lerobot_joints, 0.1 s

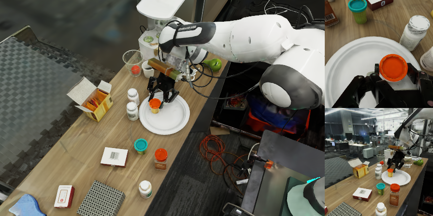R joints -7 46 -15 -88 56 108 49, 669 -70 55, 9 68 -73, 99 -15 -2, 50. Camera 372 400 851, 27 -48 -83, -87 -49 0
{"j1.pos": -7.3, "j2.pos": 45.5, "j3.pos": -15.4, "j4.pos": -88.2, "j5.pos": 56.0, "j6.pos": 108.4, "j7.pos": 48.5, "grip.pos": 61}

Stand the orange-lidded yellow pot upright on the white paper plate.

{"j1.pos": -7.5, "j2.pos": 45.5, "j3.pos": -15.2, "j4.pos": -88.7, "j5.pos": 56.7, "j6.pos": 109.3, "j7.pos": 47.2, "grip.pos": 12}
